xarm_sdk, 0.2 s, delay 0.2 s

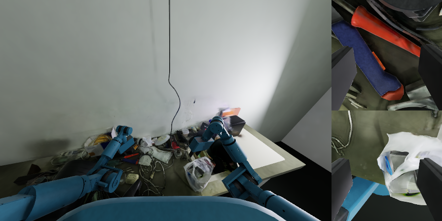R 444 -182 258, -4 32 -95, 35 -88 -31, 53. L 587 368 95, 5 4 -100, 79 -62 2, 50. Base. Camera 54 -2 866, 85 1 -53, 0 -100 -3
right.set_servo_cartesian([444.1, -182.1, 258.0, -161.8, -4.5, 20.1])
right.set_gripper_position(622)
left.set_servo_cartesian([587.1, 367.8, 95.2, 179.0, -3.4, 51.9])
left.set_gripper_position(588)
base.move(0.0, 0.0, 0.0)

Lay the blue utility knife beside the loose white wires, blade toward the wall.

right.set_servo_cartesian([444.2, -181.8, 258.2, -161.7, -4.5, 20.2])
right.set_gripper_position(620)
left.set_servo_cartesian([553.9, 355.8, 87.4, 179.4, -0.6, 71.4])
left.set_gripper_position(632)
